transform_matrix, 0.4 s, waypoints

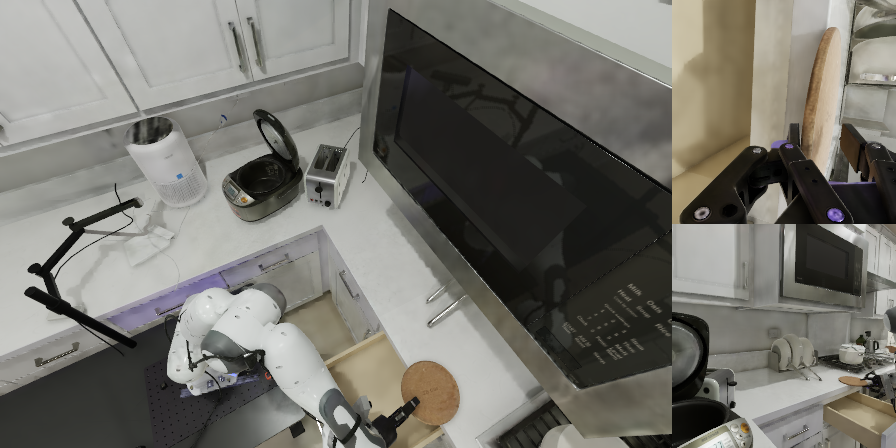R 509 -453 12, 93 12 -35, 34 6 94, 36. Camera 245 -450 1136, 27 52 -81, 88 -47 -1
matrix: -0.136 0.341 0.930 0.509 0.991 0.057 0.124 -0.453 -0.010 0.938 -0.345 0.012; gripper: 0.036

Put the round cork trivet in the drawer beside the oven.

matrix: -0.113 0.368 0.923 0.514 0.994 0.041 0.105 -0.455 0.001 0.929 -0.370 0.015; gripper: 0.010
